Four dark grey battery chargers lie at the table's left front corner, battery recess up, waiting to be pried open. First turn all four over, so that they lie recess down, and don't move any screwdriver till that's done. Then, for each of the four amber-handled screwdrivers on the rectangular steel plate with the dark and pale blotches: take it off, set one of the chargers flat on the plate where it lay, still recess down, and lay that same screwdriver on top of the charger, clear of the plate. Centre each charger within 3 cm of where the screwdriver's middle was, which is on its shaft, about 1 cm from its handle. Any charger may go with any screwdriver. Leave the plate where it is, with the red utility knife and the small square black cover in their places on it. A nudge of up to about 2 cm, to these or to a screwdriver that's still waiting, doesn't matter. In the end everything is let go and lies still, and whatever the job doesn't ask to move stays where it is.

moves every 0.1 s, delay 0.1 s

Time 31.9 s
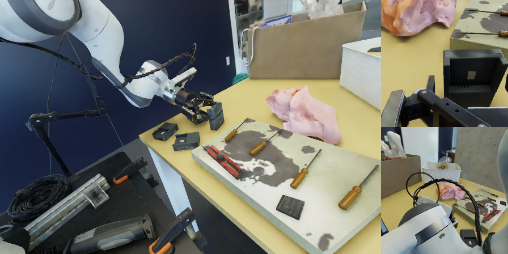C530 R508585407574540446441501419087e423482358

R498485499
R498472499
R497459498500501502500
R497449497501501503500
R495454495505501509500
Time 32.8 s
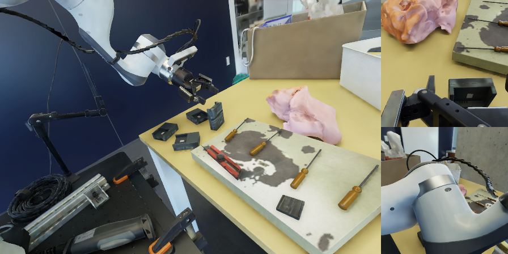C530 R509569409565558452440501420087e427464350

R495498492516499524500
R493500494516499523500
R493500496516499523500
R492500497516499523500
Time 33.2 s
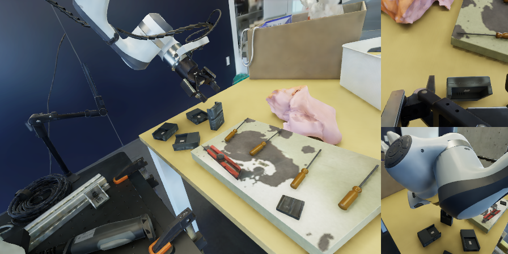C530 R509569408548580464440500420087e433455340

R493500497516499523500
R494499498517499523500
R495499498517499523500
R495499498517499523500
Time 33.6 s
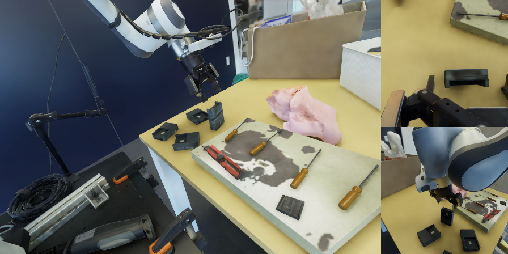C530 R508570408527594479440500420087e439451330

R495499499517499523500
R495500500517498522500
R496500501517498522500
R496501502517498522500
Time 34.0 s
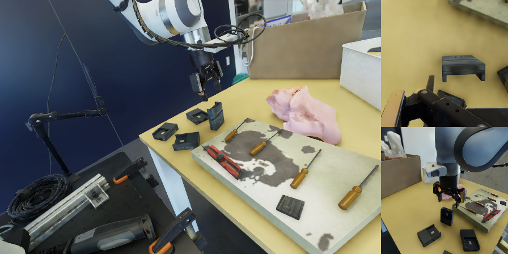C530 R507569407508600494440500420087e444450322

R497503504517499523500
R498505506518499523500
R499506507518499524500
R500505508518499525500
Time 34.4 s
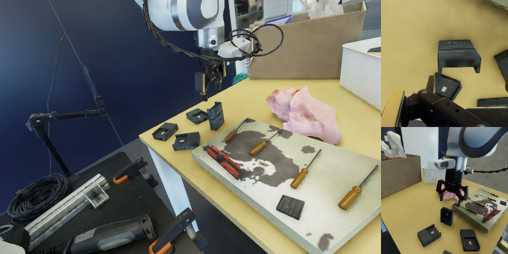C530 R506568406486598511440500420087e450452313

R501504508518499525500
R502503508518498525500
R502502508519498526500
R503503509518499524500
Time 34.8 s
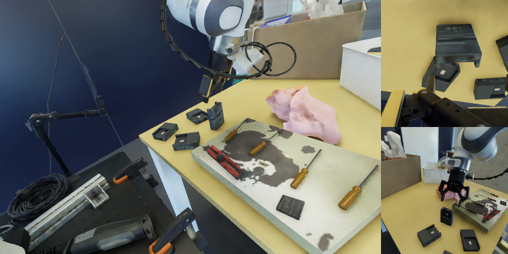C530 R505569406462588528440499420087e458461306

R504504509518499523500
R504507508514499518500
R503509508511499513500
R503510507508499510500
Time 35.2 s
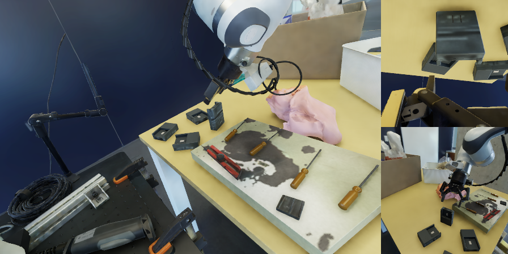C530 R505570406449577538440499420087e463470302

R501506507505498507500
R502502505504498505500
R502500503503498503500
R502500502502499503500
